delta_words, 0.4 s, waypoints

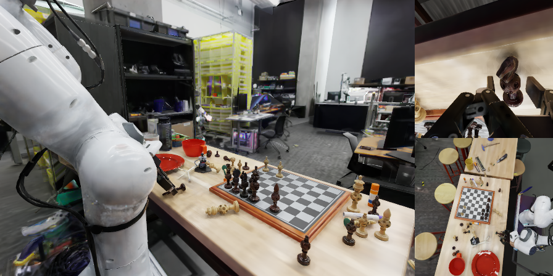R -131 372 690, 55 82 17, -35 5 93, 43. Camera 391, 0 24 97, 100 0 0

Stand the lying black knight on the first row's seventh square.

R right 1 up 1 tipaway 0 close 43
